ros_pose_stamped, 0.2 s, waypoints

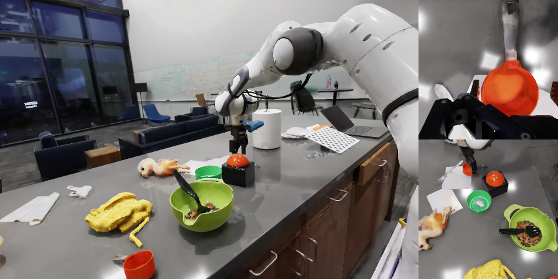R 674 -242 41, -2 1 -100, -25 97 1, 88. Camera 27 487 397, 74 -62 -25, -66 -75 -8
pose: {position: {x: 0.6740, y: -0.2422, z: 0.0412}, orientation: {x: 0.126, y: -0.992, z: -0.004, w: 0.009}}
gripper: {position: 0.0876}

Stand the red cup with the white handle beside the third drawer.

pose: {position: {x: 0.6835, y: -0.2449, z: 0.0253}, orientation: {x: 0.126, y: -0.992, z: -0.002, w: 0.001}}
gripper: {position: 0.0879}
